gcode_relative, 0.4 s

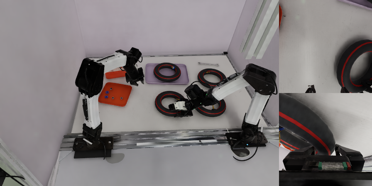R 178 -53 29, 19 64 -74, -92 -15 -36, 43. L 314 146 144, 19 -36 -91, 4 -93 37, 29. Camera -560 187 939, 71 -3 -71, -4 -100 0

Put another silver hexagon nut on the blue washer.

T1 G91 G1 X0.0 Y0.0 Z0.0 A0.0 B0.0 C0.0 S34.5
T2 G91 G1 X17.6 Y75.1 Z-38.4 A10.5 B6.2 C13.1 S27.9
